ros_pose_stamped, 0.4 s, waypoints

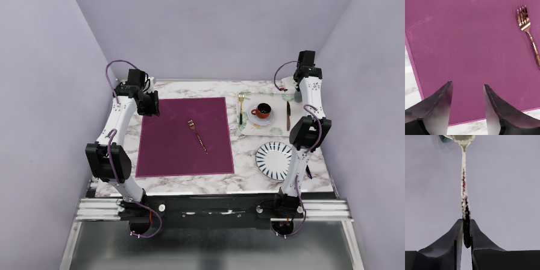R 554 -506 235, 46 -58 -67, 88 20 44, 8. L 384 257 196, 48 -17 -86, -5 -99 16, 36. Camera -158 32 947, 49 0 -87, 1 -100 0
right_pose: {position: {x: 0.5539, y: -0.5057, z: 0.2347}, orientation: {x: 0.632, y: 0.661, z: -0.054, w: 0.401}}
right_gripper: {position: 0.0084}
left_pose: {position: {x: 0.3845, y: 0.2568, z: 0.1959}, orientation: {x: 0.965, y: -0.001, z: 0.249, w: 0.085}}
left_gripper: {position: 0.0357}

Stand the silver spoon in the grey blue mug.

right_pose: {position: {x: 0.5724, y: -0.5124, z: 0.1930}, orientation: {x: 0.632, y: 0.661, z: -0.077, w: 0.397}}
right_gripper: {position: 0.0000}
left_pose: {position: {x: 0.3863, y: 0.2556, z: 0.1908}, orientation: {x: 0.967, y: -0.002, z: 0.237, w: 0.092}}
